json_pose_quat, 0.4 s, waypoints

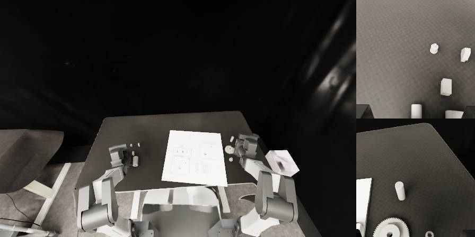R 423 -361 62, 82 -21 -54, -26 -97 -1, 34. L 378 356 25, 73 21 -65, 27 -96 0, 33. Camera -58 20 865, 70 0 -72, -2 -100 -2
{"right": {"position": [0.423, -0.361, 0.062], "rotation": [0.059, 0.870, -0.114, 0.477], "gripper": 0.034}, "left": {"position": [0.378, 0.356, 0.025], "rotation": [0.060, -0.899, -0.125, -0.416], "gripper": 0.033}}

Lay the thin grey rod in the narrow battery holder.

{"right": {"position": [0.403, -0.370, 0.065], "rotation": [0.065, 0.877, -0.128, 0.459], "gripper": 0.035}, "left": {"position": [0.383, 0.356, 0.021], "rotation": [0.060, -0.892, -0.125, -0.430]}}
